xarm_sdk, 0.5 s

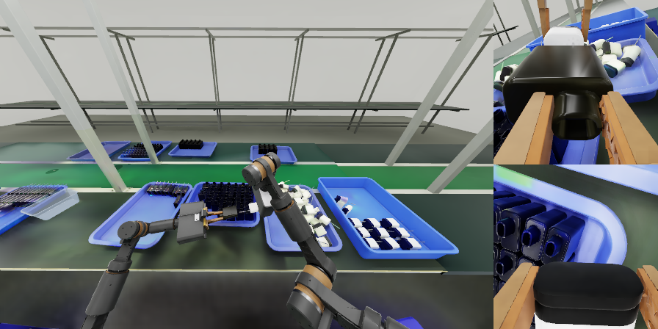R 500 -53 153, 28 5 -96, -93 -23 -29, 37. L 456 109 143, 23 -97 -1, -94 -22 -26, 17. Base. Camera 96 0 613, 85 0 -53, 1 -100 0
right.set_servo_cartesian([500.3, -52.7, 153.2, -163.3, -1.0, -76.1])
right.set_gripper_position(436)
left.set_servo_cartesian([456.2, 109.2, 143.0, -92.6, -74.6, -164.4])
left.set_gripper_position(199)
base.move(0.0, 0.0, 0.0)

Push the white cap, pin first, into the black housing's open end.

right.set_servo_cartesian([494.4, -40.5, 150.4, -164.3, -1.2, -76.4])
right.set_gripper_position(0)
left.set_servo_cartesian([456.5, 109.2, 143.3, -92.6, -74.6, -164.4])
left.set_gripper_position(0)
